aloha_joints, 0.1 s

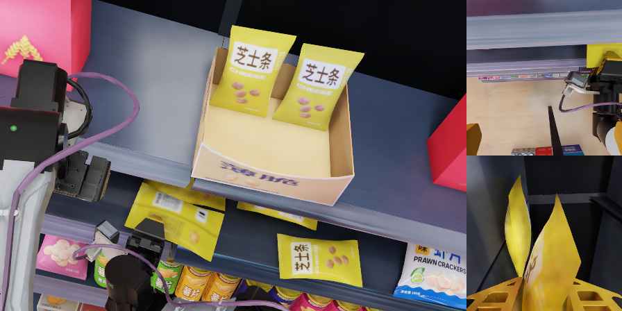R joints 66 148 92 47 71 -80, 367 167 76, 100 -8 -5, 5 -3 100, 23. L joints 12 77 98 -83 6 12, 277 319 310, 46 -1 -89, -3 -100 0, 93. Camera -174 155 984, 64 -10 -76, 13 -96 24
[0.207, 1.350, 1.706, -1.457, 0.108, 0.203, 1.00, 1.159, 2.579, 1.607, 0.813, 1.236, -1.393, 0.25]

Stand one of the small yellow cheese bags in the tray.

[0.207, 1.350, 1.706, -1.457, 0.108, 0.203, 1.00, 1.207, 2.311, 1.375, 0.592, 1.164, -1.126, 0.21]
